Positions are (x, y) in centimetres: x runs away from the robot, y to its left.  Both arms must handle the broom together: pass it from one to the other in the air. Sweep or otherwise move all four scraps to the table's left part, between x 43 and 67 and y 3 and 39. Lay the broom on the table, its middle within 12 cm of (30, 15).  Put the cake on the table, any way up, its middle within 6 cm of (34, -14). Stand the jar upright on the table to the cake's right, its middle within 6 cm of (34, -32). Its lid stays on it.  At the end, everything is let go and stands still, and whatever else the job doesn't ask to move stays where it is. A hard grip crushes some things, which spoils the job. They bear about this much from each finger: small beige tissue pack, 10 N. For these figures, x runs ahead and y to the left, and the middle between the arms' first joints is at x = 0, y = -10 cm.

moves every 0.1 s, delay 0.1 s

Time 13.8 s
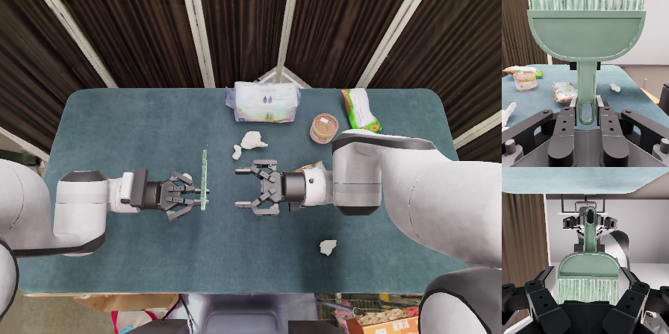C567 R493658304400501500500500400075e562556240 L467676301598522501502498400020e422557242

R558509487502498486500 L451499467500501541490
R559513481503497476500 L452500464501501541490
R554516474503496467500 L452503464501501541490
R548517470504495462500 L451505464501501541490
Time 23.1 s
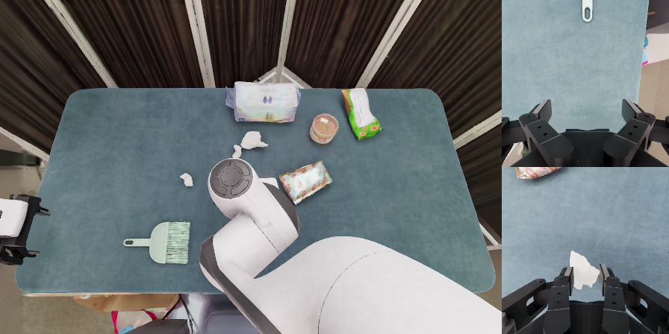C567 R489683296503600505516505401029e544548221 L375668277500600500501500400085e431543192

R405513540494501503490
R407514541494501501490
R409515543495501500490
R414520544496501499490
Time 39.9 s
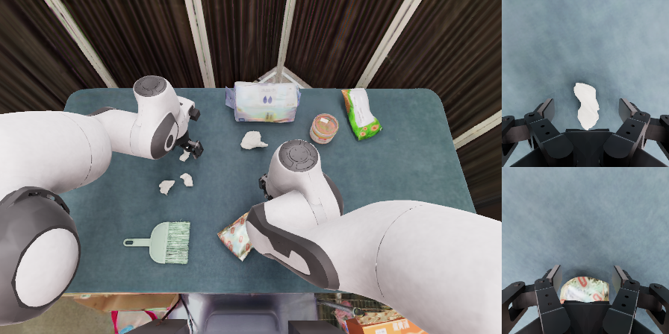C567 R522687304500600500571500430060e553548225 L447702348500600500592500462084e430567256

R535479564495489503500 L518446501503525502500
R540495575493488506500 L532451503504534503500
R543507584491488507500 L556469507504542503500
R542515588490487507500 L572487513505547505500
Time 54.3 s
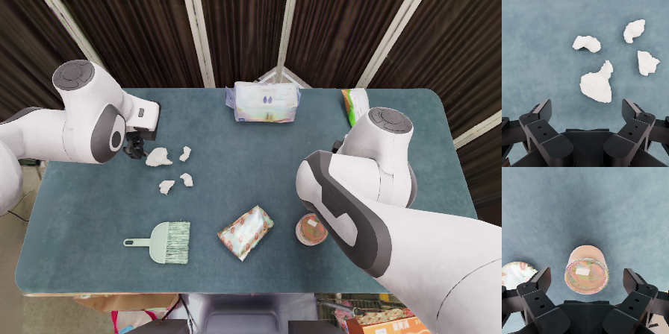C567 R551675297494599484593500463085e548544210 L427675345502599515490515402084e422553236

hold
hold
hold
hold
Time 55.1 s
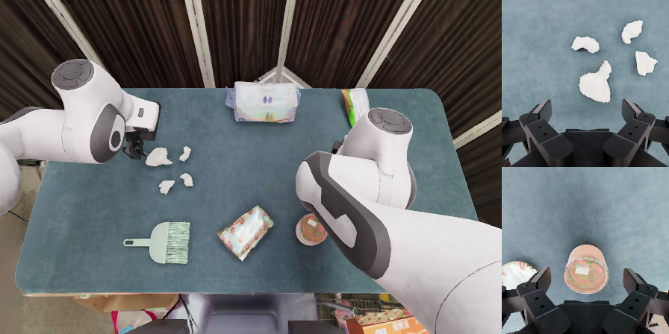C567 R551675297494599484593500463085e548544209 L427675345501599515490515402084e422552236

hold
hold
hold
hold
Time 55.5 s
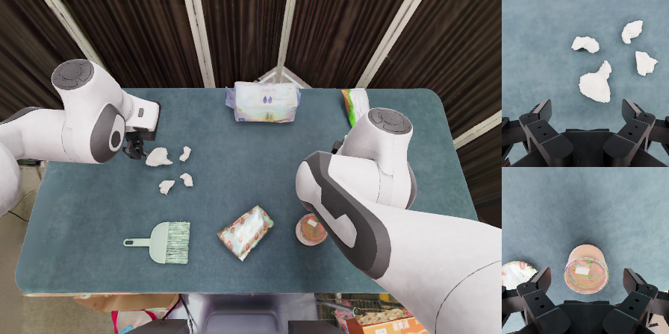C567 R551675297494599484593500463085e548544209 L427675345501599515490515402084e422552236

hold
hold
hold
hold
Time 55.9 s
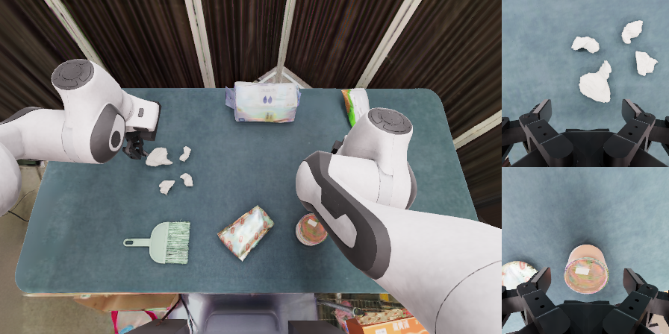C567 R551675297494599484593500463085e548544209 L427675345501599515490515402084e422552236

done
